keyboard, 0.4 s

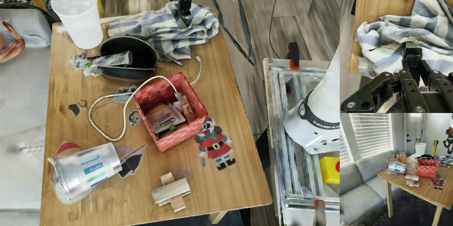R 37 521 583, 0 100 0, -93 0 -35, 23. Camera 625, 0 89 45, 100 0 0

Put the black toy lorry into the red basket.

> a7 r19 s42 x23
